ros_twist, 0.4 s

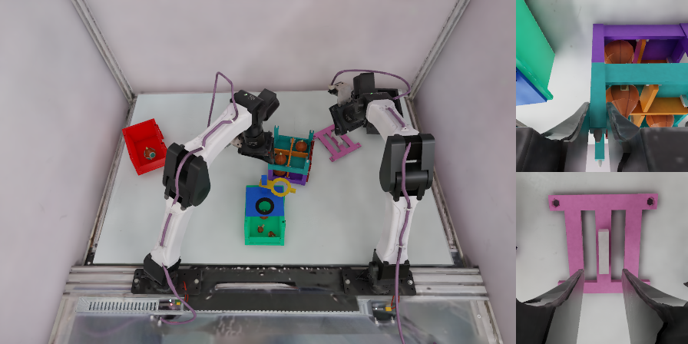R 504 -249 87, 46 26 -85, 50 -86 1, 36. L 357 4 129, -2 -9 -100, 98 -19 0, 14. Camera -174 13 968, 50 3 -87, 1 -100 -3

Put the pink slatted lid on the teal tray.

right_twist: {linear: {x: 0.018, y: 0.001, z: -0.095}, angular: {x: 0.00, y: 0.00, z: 0.00}}
right_gripper: {position: 0.035}
left_twist: {linear: {x: 0.000, y: -0.002, z: 0.002}, angular: {x: 0.00, y: 0.00, z: 0.00}}
left_gripper: {position: 0.030}
